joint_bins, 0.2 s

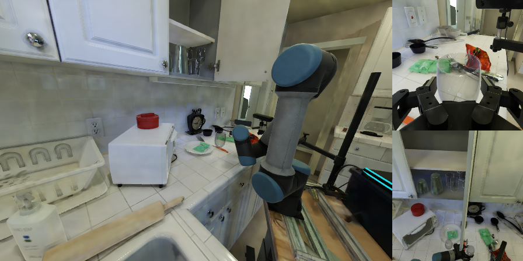R joints -221 -88 157 -219 -137 23, 232 -265 142, -4 -94 -34, -100 5 0, 67. Camera 252 633 429, 30 -90 -31, -94 -33 6

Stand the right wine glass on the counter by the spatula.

129 117 126 142 127 129 255
